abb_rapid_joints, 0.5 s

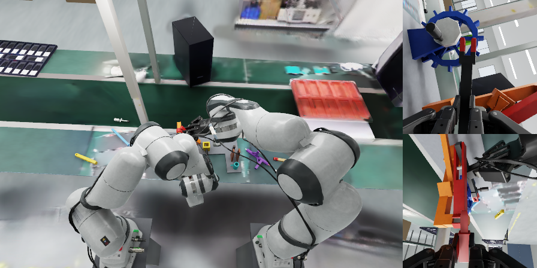R joints 27 7 10 -132 101 149 47, 463 85 258, 19 79 -58, -98 19 -6, 16. L joints -44 47 -11 -133 109 80 108, 473 132 90, 94 35 5, 5 -27 96, 16. Camera -132 6 1185, 53 0 -85, 4 -100 2
T_ROB_R: MoveAbsJ [26.6,7.1,10.3,-131.6,100.8,148.7,47.0], vmax, fine, tool0;
T_ROB_R: g_MoveTo 16.2;
T_ROB_L: MoveAbsJ [-43.6,47.4,-11.0,-132.6,109.3,80.1,108.4], vmax, fine, tool0;
T_ROB_L: g_MoveTo 15.9;

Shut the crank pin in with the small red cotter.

T_ROB_R: g_MoveTo 0.0;
T_ROB_L: MoveAbsJ [-42.2,45.3,-11.9,-133.9,109.7,83.6,102.4], vmax, fine, tool0;
T_ROB_L: g_MoveTo 0.0;
